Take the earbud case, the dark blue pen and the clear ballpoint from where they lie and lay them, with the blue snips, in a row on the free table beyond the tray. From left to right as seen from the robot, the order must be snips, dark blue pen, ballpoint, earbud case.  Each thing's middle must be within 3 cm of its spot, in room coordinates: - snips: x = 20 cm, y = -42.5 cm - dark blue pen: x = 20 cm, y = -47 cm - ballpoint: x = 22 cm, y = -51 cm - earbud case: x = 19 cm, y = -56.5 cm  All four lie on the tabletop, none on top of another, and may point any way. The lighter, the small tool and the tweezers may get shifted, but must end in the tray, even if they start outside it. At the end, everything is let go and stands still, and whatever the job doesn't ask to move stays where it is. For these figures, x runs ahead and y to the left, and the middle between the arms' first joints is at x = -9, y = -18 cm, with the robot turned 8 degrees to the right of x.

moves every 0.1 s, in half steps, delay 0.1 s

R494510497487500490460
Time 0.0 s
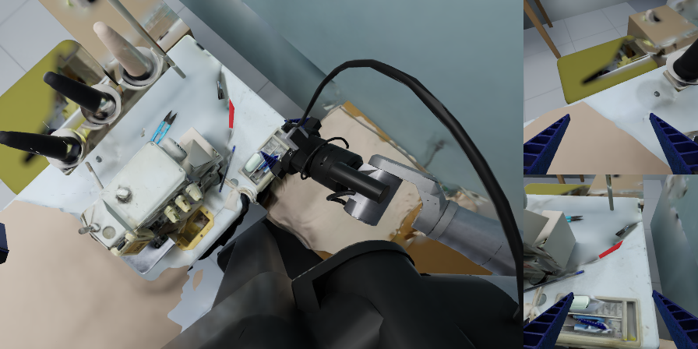C587 R511655284435560547559501581104e598570220 L355627225467560573592503539103e415612132

R489520495474498481460
R479516493471500481460
R480518492473508482470
R481516490474514483482
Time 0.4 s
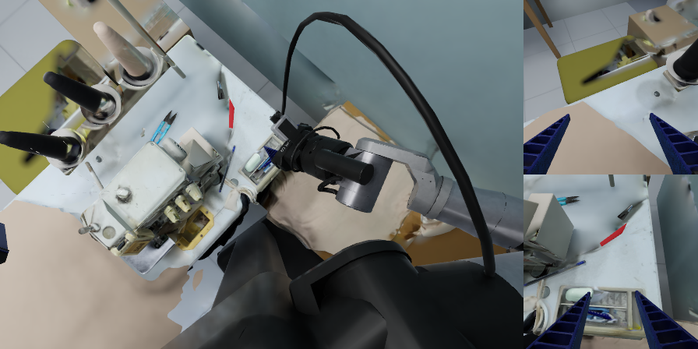C587 R510660283445575537562507578054e597570231 L355627225467560573592503539103e415612132

R481514490474518483493
R483514492477522483500
R481514490480524486500
R483512489480526489500
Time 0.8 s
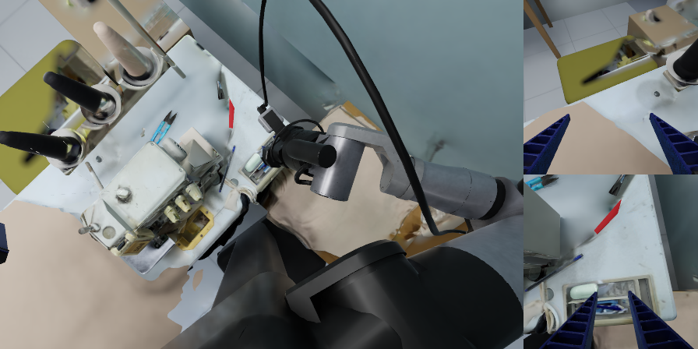C587 R508664281461587529574512566042e592579240 L355627225467560573592503539103e415612132

R484512490481528490500
R486512492481530490500
R487514490481530490500
R487512493486530492500
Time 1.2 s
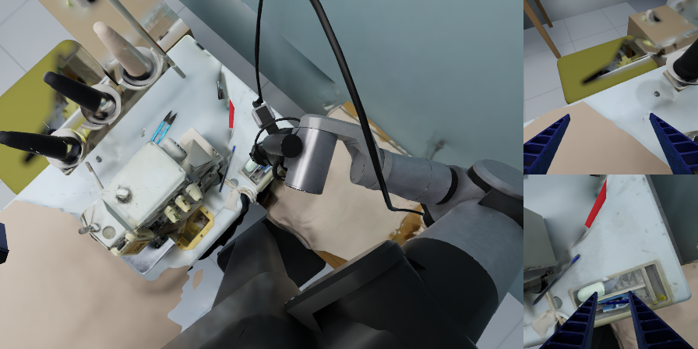C587 R506666279473593524588513546042e584590245 L355627225467560573592503539103e415612132

R487512490486532492500
R489512489484534493500
R490512490486534495500
R491512489486534495500
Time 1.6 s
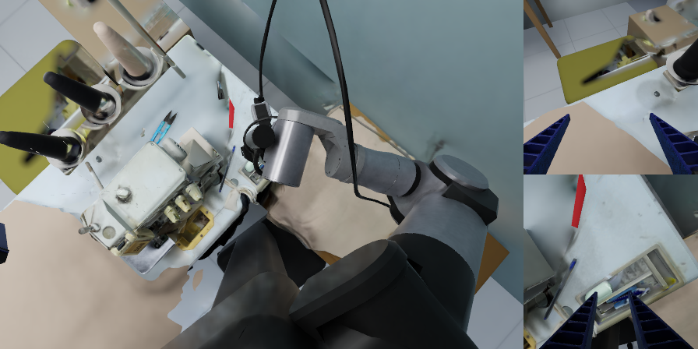C587 R504669277484597519597512522042e575599247 L355627225467560573592503539103e415612132

R491512489487532493500
R490510490489534495500
R489510489487534496500e473510519
R491510489489532497500e481502523
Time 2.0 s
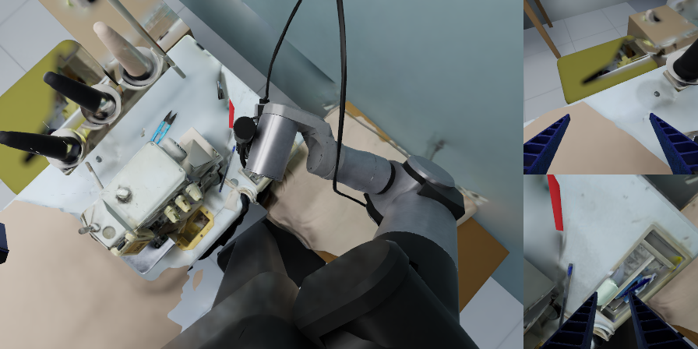C587 R502671274492599512600509496042e568604248 L355627225467560573592503539103e415612132

R496510493491530494500
R497508492493522496500
R493506493494518497500
R496506493494520497500e497490520
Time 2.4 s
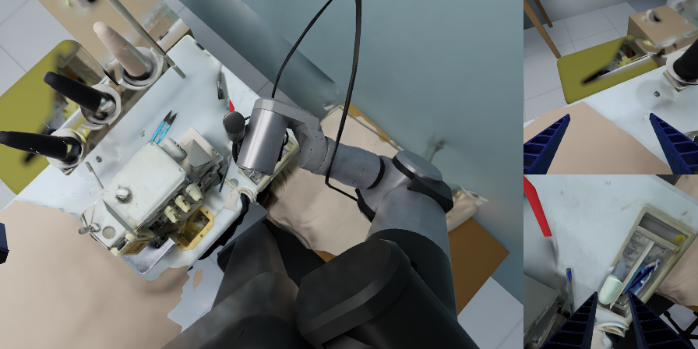C587 R501673273496600507597505476042e565605250 L355627225467560573592503539103e415612132

R493506493496520499500e500486525
R499506496496514499500
R496504493496512499500
R496504496497516500500
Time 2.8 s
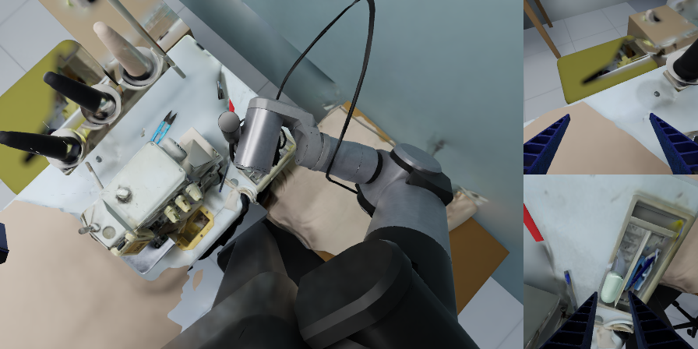C587 R500674271498600504593503464042e564604253 L355627225467560573592503539103e415612132

R494504494497518500500e500490517
R497506494496518499500e500486523
R499504499497510497500
R497504494499510499500
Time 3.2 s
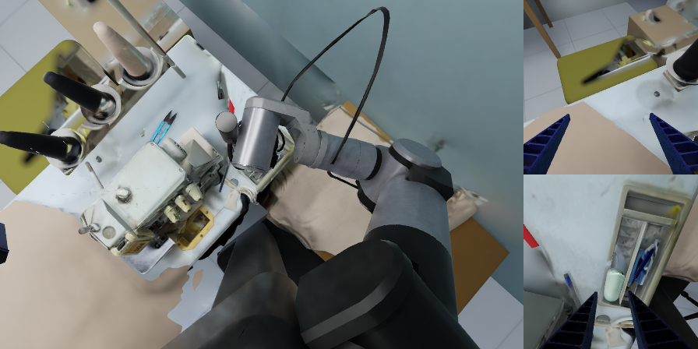C587 R499674270499600502588502453042e563604255 L355627225467560573592503539103e415612132

R496504493497514500500
R496506490496516499500e500490514
R496506493496516499500e500486520
R497504497499512499500
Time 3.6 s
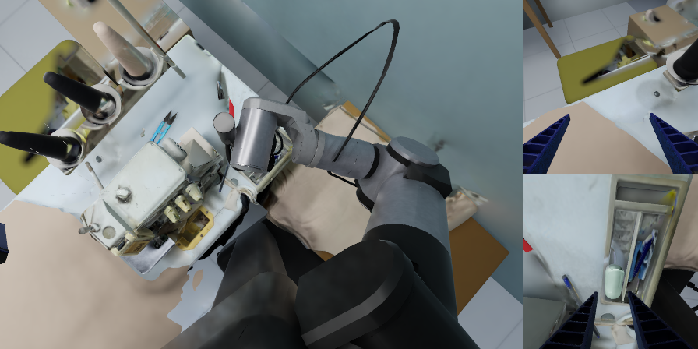C587 R498675269499600500583501444042e562603255 L355627225467560573592503539103e415612132

R499502496499506499500
hold
hold
hold
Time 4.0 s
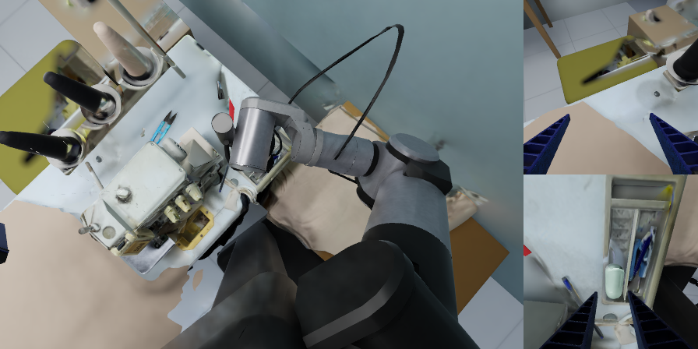C587 R498675269500600500581500441042e562603256 L355627225467560573592503539103e415612132

hold
R500506497500504500500
R500510497
R501512496500506500500
R500510497500506500500e506490508
R500510497e504488513
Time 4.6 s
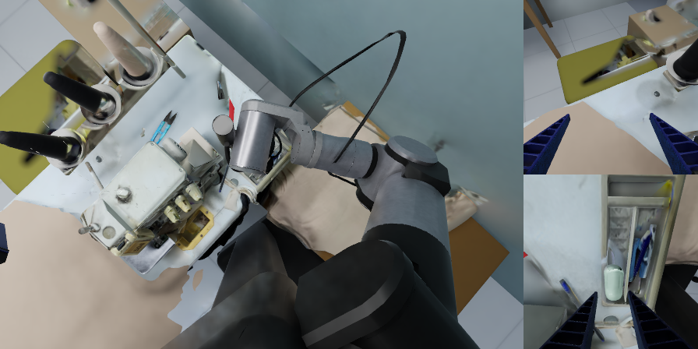C587 R497677268500600499578500438042e562603256 L355627225467560573592503539103e415612132

R503510500500502500500
R501510499
R503510500500504500500
R500508500
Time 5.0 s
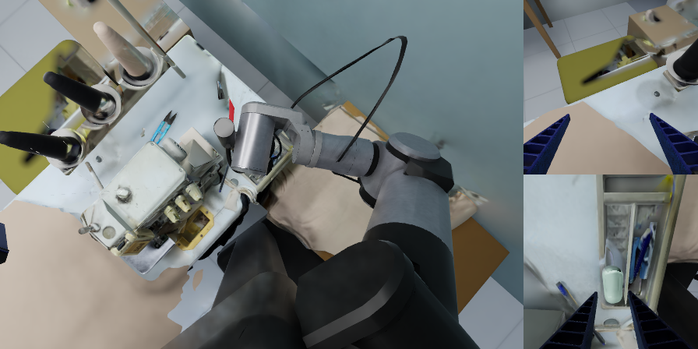C587 R497679268500600499577500436042e563602257 L355627225467560573592503539103e415612132

R501510499e502494507
R501510499e502492510
R501510501
R501510501
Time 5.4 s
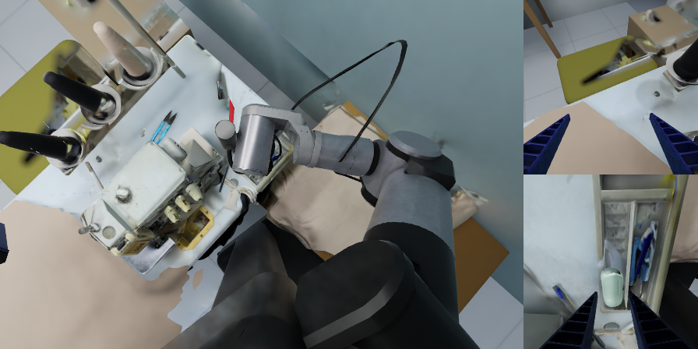C587 R498681268499600499577500436042e563602257 L355627225467560573592503539103e415612132

R501508501
hold
hold
hold
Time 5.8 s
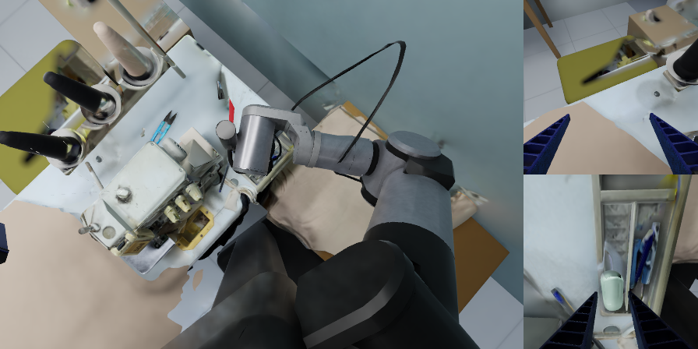C587 R498682268500600499577500436042e563602257 L355627225467560573592503539103e415612132

hold
R500500500500500500460
R500500500500500500460
R500500500500500500473
R500500500500500500476
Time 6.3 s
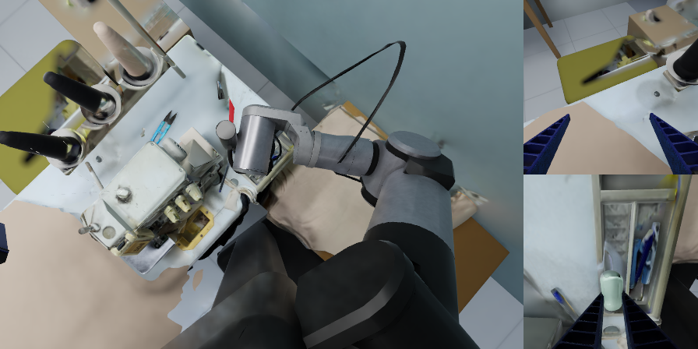C587 R498682268500600499577500436025e563602257 L355627225467560573592503539103e415612132

R500500500500500500476
R500500500500500500476
R499474501
R500450503500498500490
R499454518501484501490
R502474527503474500490
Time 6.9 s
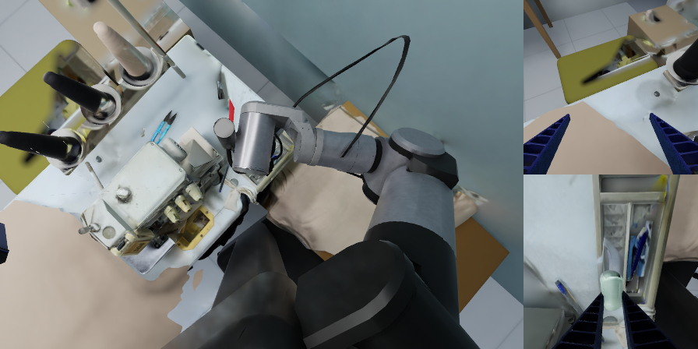C587 R498677268500600499578499438025e563600259 L355627225467560573592503539103e415612132

R503488523503482500490
R506494523500480500490e502474527
R509494525500470500490e500470531
R507494527501476499490
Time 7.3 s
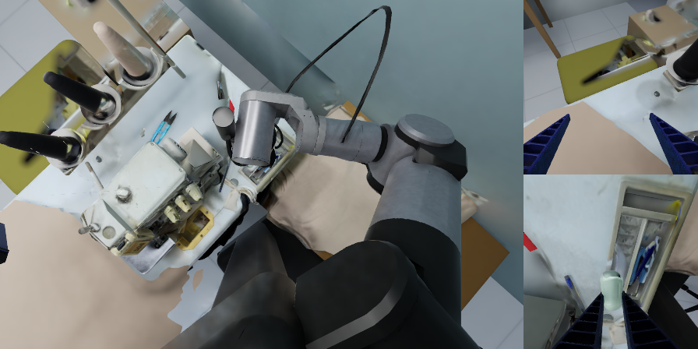C587 R498674272499600499588500453025e563596263 L355627225467560573592503539103e415612132

R506496523500478500490
R506498528500470500490
R506498525501478499490
R505498524501478499490
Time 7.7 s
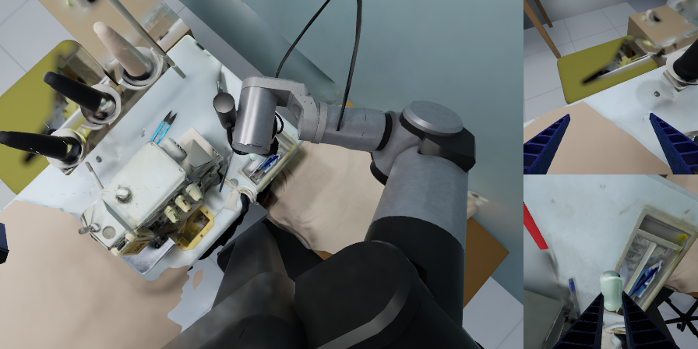C587 R500674277500600499596500470024e563593267 L355627225467560573592503539103e415612132

R506498525500470500490
R506498523500478500490
R506498523501478499490
R506498525501468499490
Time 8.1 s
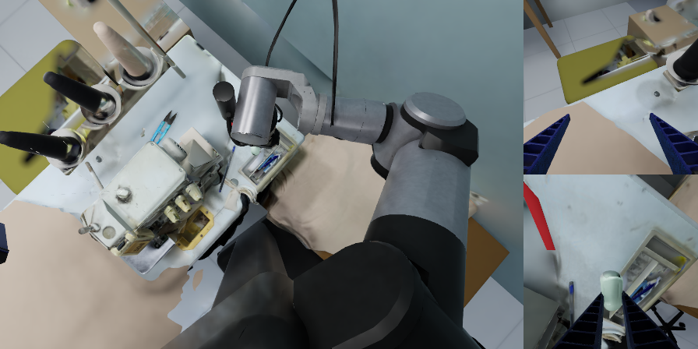C587 R501674281500600499599500488024e562591270 L355627225467560573592503539103e415612132

R505498521500478500490
R506500523500480500490
R507500527500470500490
R505498521501478499490
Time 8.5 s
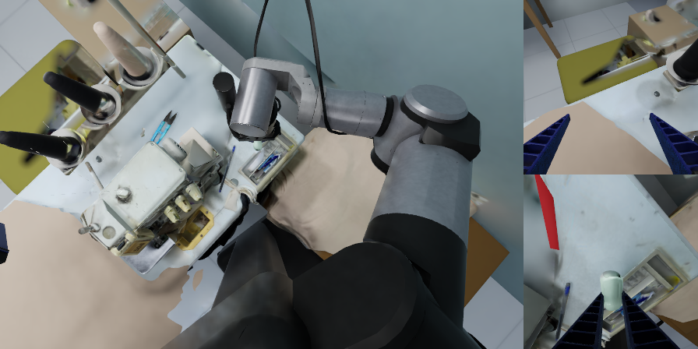C587 R501674285500600499600500509024e561589272 L355627225467560573592503539103e415612132

R505498521501478499490
R506498525500470500490
R505498524500480500490
R506498523500480500490
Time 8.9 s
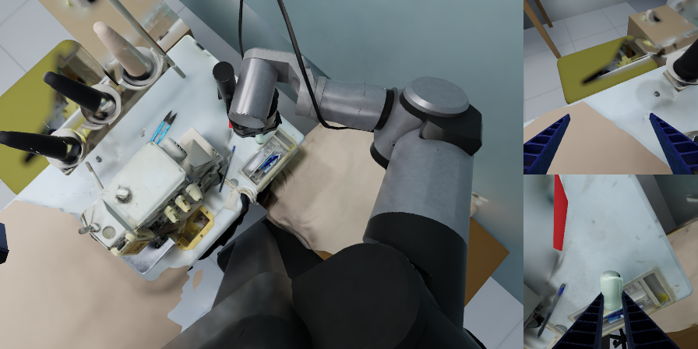C587 R502674289500600499596500527024e560587274 L355627225467560573592503539103e415612132

R506498525500470500490
R506496523501478499490
R505496521500480500490
R506498525500476500490
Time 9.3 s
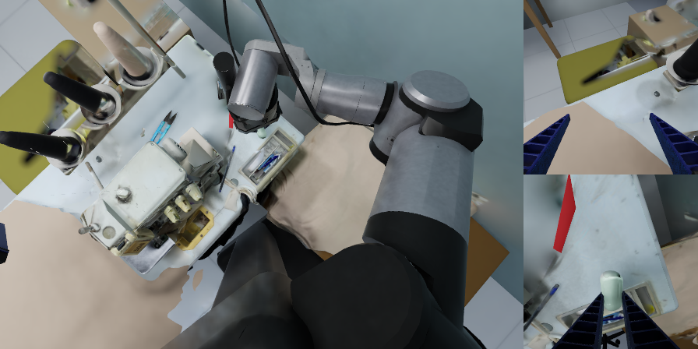C587 R503674293500600499590500544024e559585275 L355627225467560573592503539103e415612132

R507498527503478500490
R505498521500480500490
R505498521500480500490
R505496521500482500490
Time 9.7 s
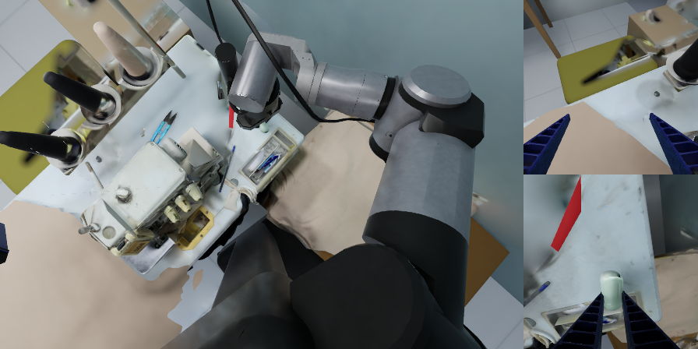C587 R504674297500600499581500558024e558584276 L355627225467560573592503539103e415612132

R506496517500484500490
R502498513501492499490
R503500511501492499490
R503500511500488500490
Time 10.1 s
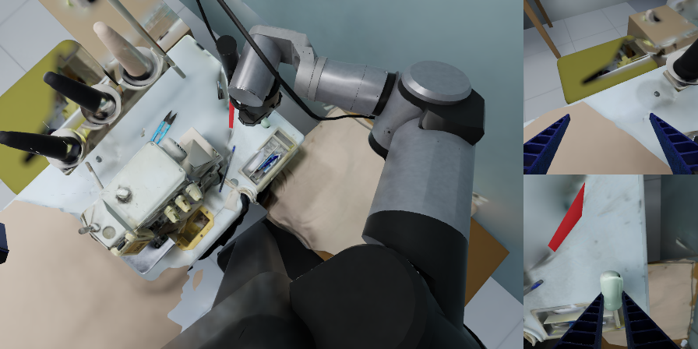C587 R505674300501600500575500566024e557583277 L355627225467560573592503539103e415612132

R502500513500488500490
R502500513501490501490
R500500511501492501490
R504500510500492500490
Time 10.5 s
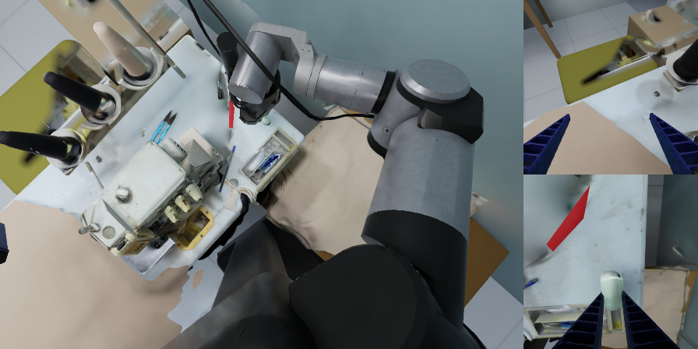C587 R505675302500600500569500572024e557583277 L355627225467560573592503539103e415612132

R504500510500492500490
R502502510500494500490
R502504507500496500490
R499506504500496500490
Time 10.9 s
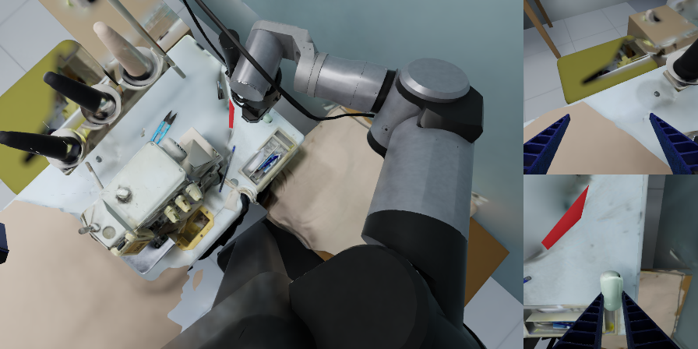C587 R506675304500600500565500576024e556583278 L355627225467560573592503539103e415612132

R497508503
R499508504500496500490
R500506506
R500502503
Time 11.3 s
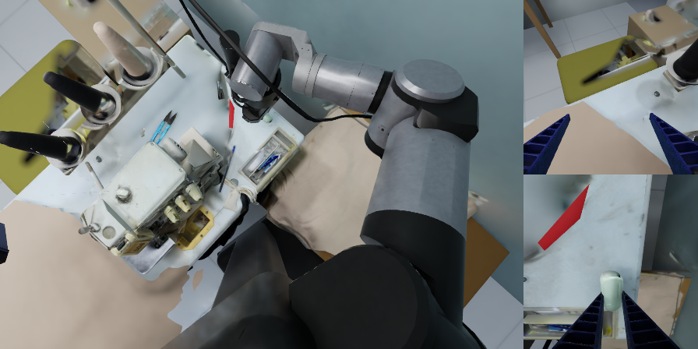C587 R506677304501600500563500577024e556584278 L355627225467560573592503539103e415612132

R499500501
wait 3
R499498501500498500514
R499498501500498500513
R499500501500500500511
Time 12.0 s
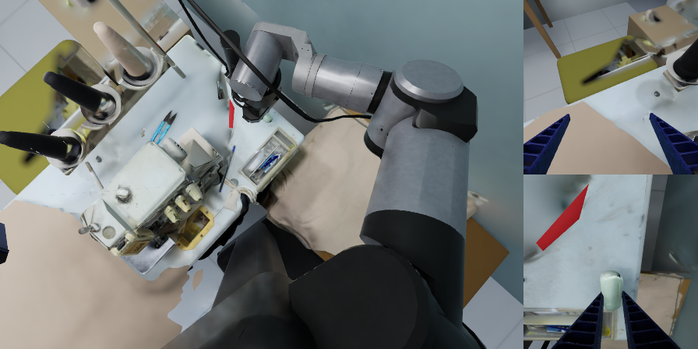C587 R506678304501600500563500578030e555584278 L355627225467560573592503539103e415612132

hold
hold
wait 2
R500476500
R500454500
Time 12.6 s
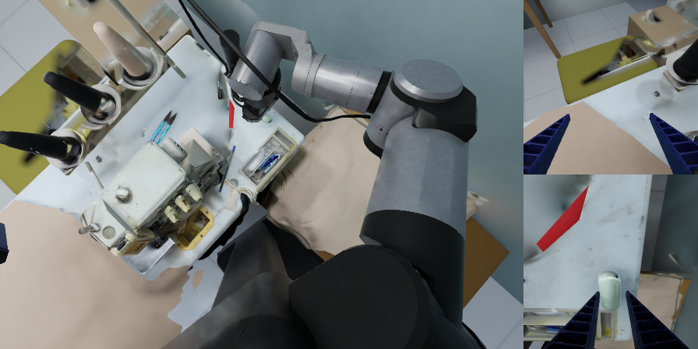C587 R506677304501600499563500578036e555584278 L355627225467560573592503539103e415612132

R497464506
R497486503
hold
hold
